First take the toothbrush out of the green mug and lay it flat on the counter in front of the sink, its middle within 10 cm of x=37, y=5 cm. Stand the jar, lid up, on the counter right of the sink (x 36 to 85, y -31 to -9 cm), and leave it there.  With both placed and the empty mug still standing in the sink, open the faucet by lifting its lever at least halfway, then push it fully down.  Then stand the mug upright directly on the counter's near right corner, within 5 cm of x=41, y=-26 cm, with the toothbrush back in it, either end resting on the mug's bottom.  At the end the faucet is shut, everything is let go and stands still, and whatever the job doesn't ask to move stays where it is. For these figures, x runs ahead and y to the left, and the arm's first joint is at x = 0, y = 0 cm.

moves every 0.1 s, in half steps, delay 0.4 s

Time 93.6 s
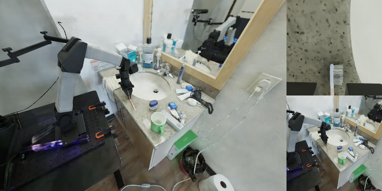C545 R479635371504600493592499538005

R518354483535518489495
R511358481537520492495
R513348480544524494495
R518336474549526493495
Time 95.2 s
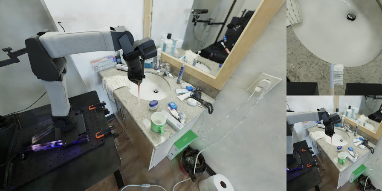C545 R497589356515580558599490488005

R551444451532516487495
R552440450534516486495
R545438457532514487495
R552436450533516485495
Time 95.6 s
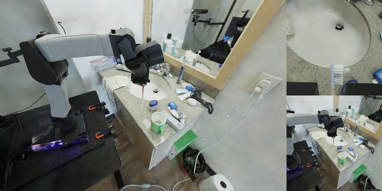C545 R505587347522570568597493476005

R550436449532516487495
R544436454531516488495
R541438457526514488495
R531440465523512489495
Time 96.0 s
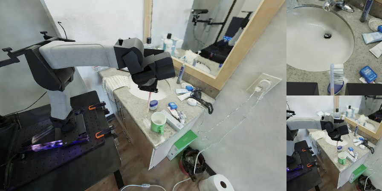C545 R513585339530559575594496466005

R527440472519510488495
R522442476516510489495
R517444475513508487495
R513448480507506488495
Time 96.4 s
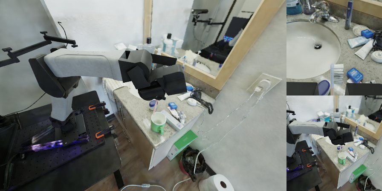C545 R521583332537547580591501458005

R509456482505506489495
R508464484504506490495
R505470484504506490495
R502478482504506490495
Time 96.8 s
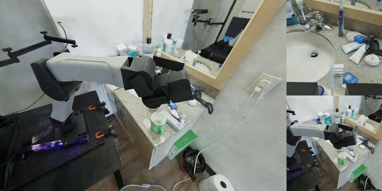C545 R524582329540541582589504455005

R499476483502504492495
R498464485499504490495
R497450486498504487495
R496452488497502489495
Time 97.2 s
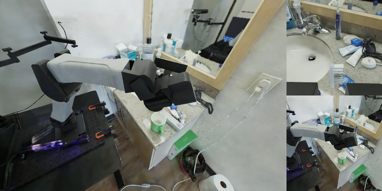C545 R526583329541538583588505454005

R495452490497502489495
R493454489499502490495
R492456490498502492495
R491462495498502492495
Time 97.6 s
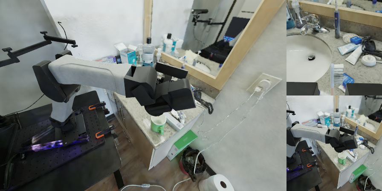C545 R527585328542538583588505453005

R491466499497500493495
R491474504
R493486503
hold
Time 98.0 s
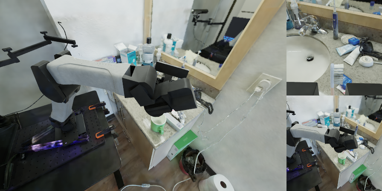C545 R527582326544537582588504452005

R499506502
R502508501
R502508501
R503506499
